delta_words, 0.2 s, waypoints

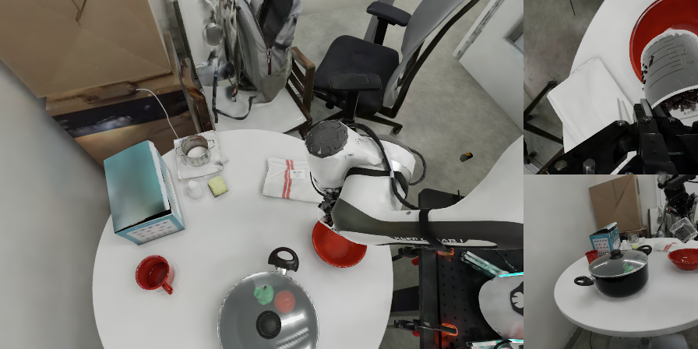R 211 697 284, 32 94 6, -67 28 -69, 5. Camera 888, 0 89 46, 100 0 0

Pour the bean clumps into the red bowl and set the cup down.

R right 45 down 11 near 36 tipnear 2 cw 5 tipright 11 close 5
